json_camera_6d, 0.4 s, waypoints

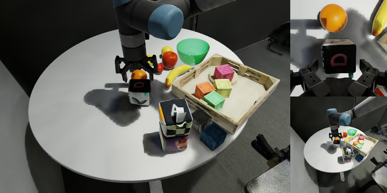R -25 -62 679, 8 69 72, 99 0 -11, 85. Camera 547, -8 -69 -72
{"arm": {"position": [-0.025, -0.062, 0.679], "rotation": [0.073, -0.722, 0.689, 0.994, -0.001, -0.106], "gripper": 0.085}}

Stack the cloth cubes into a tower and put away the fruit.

{"arm": {"position": [-0.021, -0.026, 0.714], "rotation": [0.026, -0.721, 0.692, 0.997, -0.036, -0.075], "gripper": 0.085}}
